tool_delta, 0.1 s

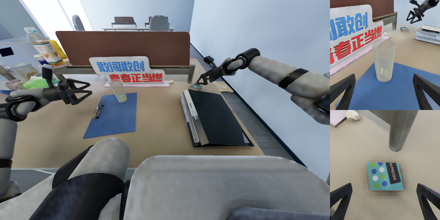R 250 305 572, -45 71 53, 76 0 65, 89. L -367 247 380, 81 13 57, 57 -1 -82, 83. Base. Camera 383, 0 72 69, 100 0 0

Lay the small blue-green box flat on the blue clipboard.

R504502502500501498501 L500500500500500500501 B500500500
